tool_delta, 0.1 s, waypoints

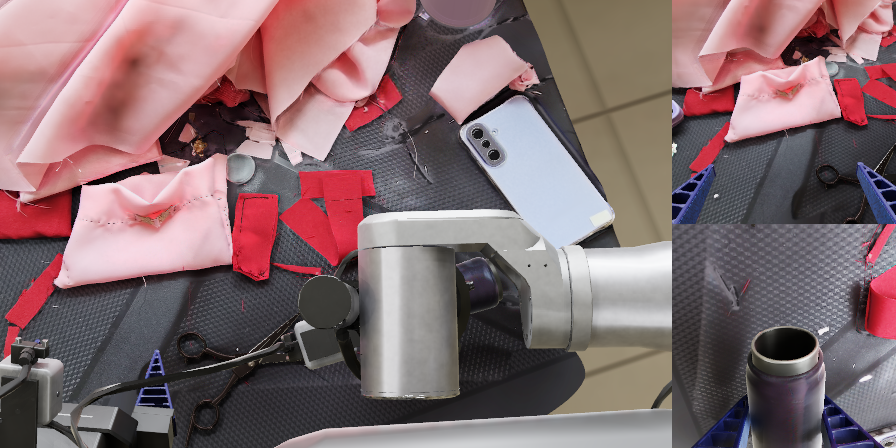R 80 871 131, 5 99 10, -32 -8 94, 45. L -209 782 75, 7 59 80, 100 0 -8, 103. Camera 932, 0 97 24, 100 0 0

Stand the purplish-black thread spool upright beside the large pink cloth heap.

R499528480487516517455
